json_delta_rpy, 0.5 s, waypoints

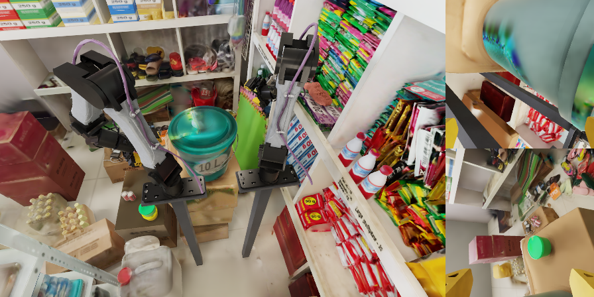R 410 -195 79, 72 52 -47, -16 -53 -83, 70. L 173 240 34, 21 -68 -70, 25 -66 71, 93. Camera -373 54 638, 64 -10 -76, -15 -99 0

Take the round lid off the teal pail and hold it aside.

{"right": {"position": {"x": -45.6, "y": 26.0, "z": -20.5}, "rotation": {"roll": 16.5, "pitch": -4.3, "yaw": 3.5}, "grip": 0.75}, "left": {"position": {"x": 3.0, "y": -5.4, "z": -7.1}, "rotation": {"roll": -2.4, "pitch": -2.2, "yaw": 1.1}}}
